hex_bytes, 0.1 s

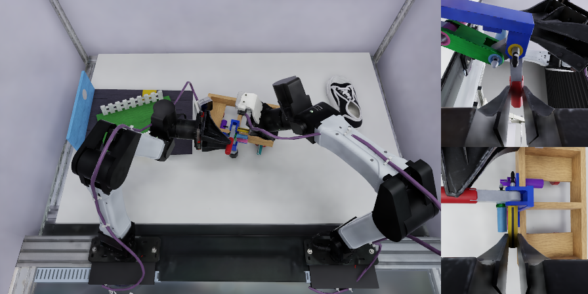R 74 779 483, -71 64 29, 24 -16 96, 11. L 0 780 446, 100 4 -8, 5 -98 20, 15. Camera 955, -2 88 48, 100 2 0

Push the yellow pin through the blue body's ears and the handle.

7FE80B80282C8087D7FFF7FA81980A80183E766FFF
